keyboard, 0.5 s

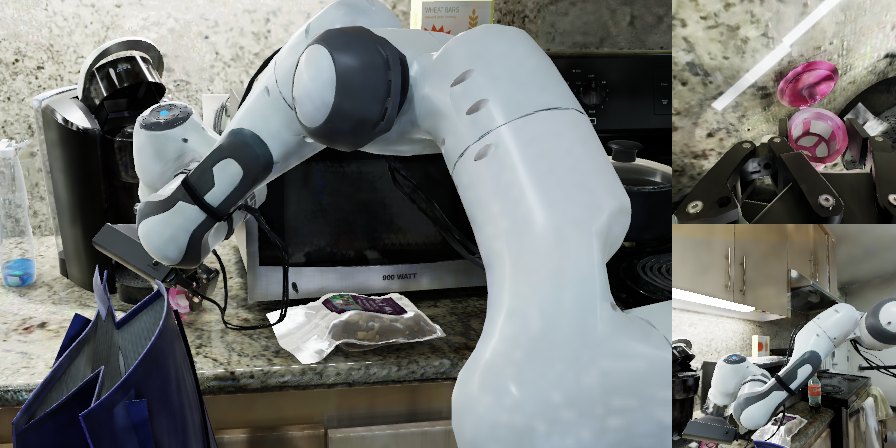R -229 508 1222, -5 89 45, -82 -29 49, 50. Camera 536, 0 31 95, 100 -1 0

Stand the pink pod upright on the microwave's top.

> d3 r34 s23 x40
